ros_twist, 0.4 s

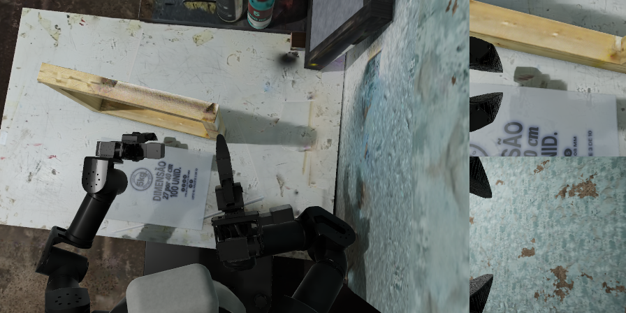R 440 -70 588, 97 20 16, 15 2 -99, 92. L 480 176 45, 21 -29 -93, -98 -1 -22, 25. Camera 289 -111 1448, 12 1 -99, 5 -100 0

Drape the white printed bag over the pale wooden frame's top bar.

right_twist: {linear: {x: 0.000, y: 0.000, z: 0.000}, angular: {x: 0.00, y: 0.00, z: 0.00}}
right_gripper: {position: 0.092}
left_twist: {linear: {x: 0.007, y: 0.013, z: -0.019}, angular: {x: 0.20, y: 0.01, z: -0.12}}
left_gripper: {position: 0.024}
